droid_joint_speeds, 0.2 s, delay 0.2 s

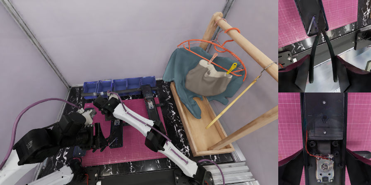R joints 59 151 154 -75 23 46, 317 138 96, 48 4 -88, 15 -99 4, 74. L joints -43 49 66 -72 4 -47, 108 154 251, 38 -45 -81, -5 -88 47, 51. Camera -45 -30 817, 62 3 -78, 3 -100 -2

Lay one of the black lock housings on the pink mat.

[0.00, -0.06, -0.08, 0.05, 0.01, -0.01, 0.61, 0.00, 0.00, 0.00, 0.00, 0.00, 0.00, 0.88]
